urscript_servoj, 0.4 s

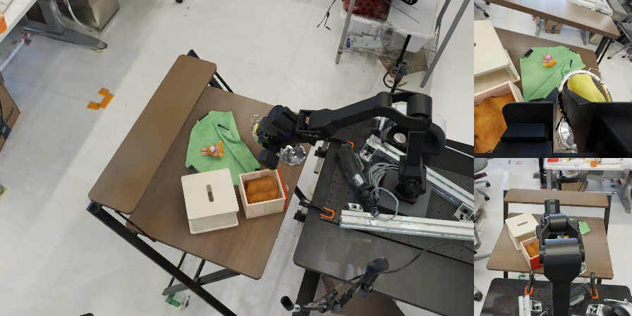R joints 10 104 61 -5 13 -4, 459 39 156, 68 -11 -73, 7 -97 22, 6. Camera 214 801 1297, 21 -50 -84, -92 -39 0
servoj([0.1692, 1.8140, 1.0577, -0.0879, 0.2271, -0.0724])
rq_move(236)

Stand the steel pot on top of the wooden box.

servoj([0.3867, 1.9338, 1.3122, -0.2349, 0.2962, 0.0090])
rq_move(252)
